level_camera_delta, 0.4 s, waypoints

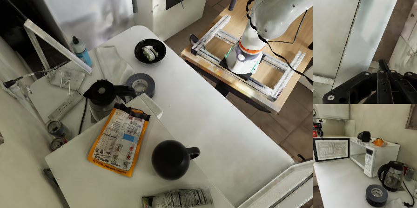R 560 634 63, -13 98 -11, 77 3 -63, 0. Camera 922, 0 89 45, 100 0 0

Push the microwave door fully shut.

R420512623492508504500
